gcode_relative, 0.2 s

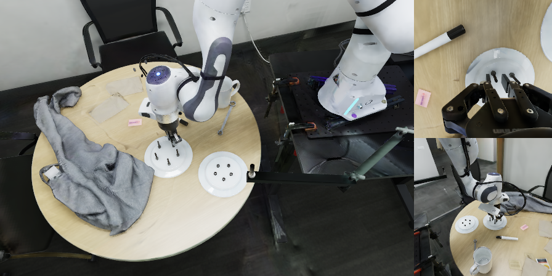R 590 -26 56, 0 0 -100, -38 92 0, 29. Camera 546 524 925, -9 -53 -85, -99 16 0

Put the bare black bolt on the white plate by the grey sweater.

G91 G1 X-0.4 Y-0.4 Z24.9 A0.0 B0.0 C0.0 S50.3
